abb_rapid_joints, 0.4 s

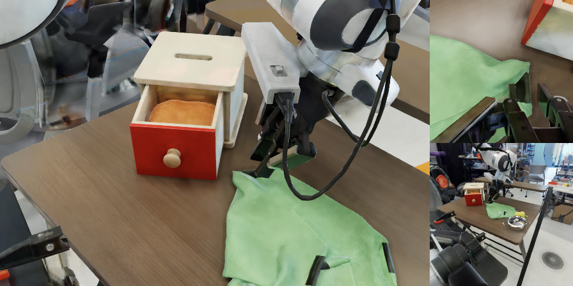R joints -2 66 20 -64 -2 109 25, 651 189 27, -36 23 -90, 27 95 13, 30. Camera 308 -349 527, 36 72 -59, 89 -45 0
MoveAbsJ [-2.2,65.8,19.7,-63.9,-2.3,109.2,24.9], vmax, fine, tool0;
g_MoveTo 30.2;

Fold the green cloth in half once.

MoveAbsJ [-2.1,65.8,19.6,-64.4,-2.5,111.0,25.0], vmax, fine, tool0;
g_MoveTo 29.6;
